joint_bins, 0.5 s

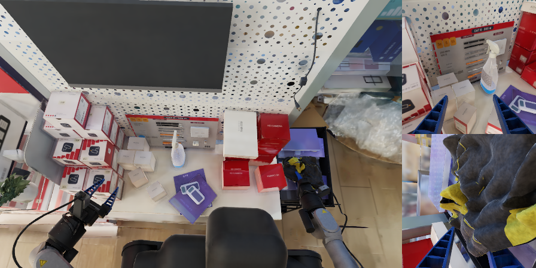R joints 10 -55 18 -88 43 4 84, 398 -411 2, 84 5 -54, -52 -23 -82, 38. L joints 26 23 68 -123 -66 -82 -37, 244 400 320, 87 -41 -26, -43 -90 1, 59. Camera 78 55 1200, 41 2 -91, 5 -100 0

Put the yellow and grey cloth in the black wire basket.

154 118 117 101 127 134 130 97 128 128 128 128 128 128 128 152
